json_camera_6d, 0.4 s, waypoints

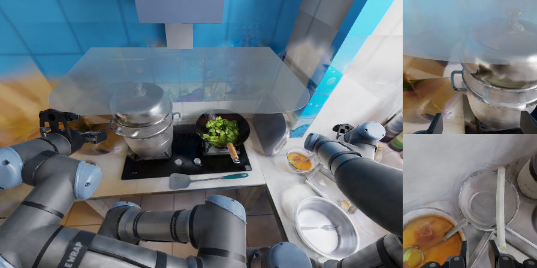R 652 104 925, 10 38 92, 94 27 -21, 28. L -393 -9 633, -4 -25 97, 100 2 4, 88. Camera 1109, 3 -68 -73
{"right": {"position": [0.652, 0.104, 0.925], "rotation": [0.327, -0.885, 0.331, 0.940, 0.268, -0.211], "gripper": 0.028}, "left": {"position": [-0.393, -0.009, 0.633], "rotation": [0.026, -0.968, -0.251, 0.999, 0.015, 0.045], "gripper": 0.088}}

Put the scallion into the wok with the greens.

{"right": {"position": [0.712, 0.105, 0.965], "rotation": [0.327, -0.887, 0.328, 0.940, 0.268, -0.211], "gripper": 0.028}, "left": {"position": [-0.393, -0.009, 0.633], "rotation": [0.026, -0.968, -0.251, 0.999, 0.015, 0.045], "gripper": 0.088}}
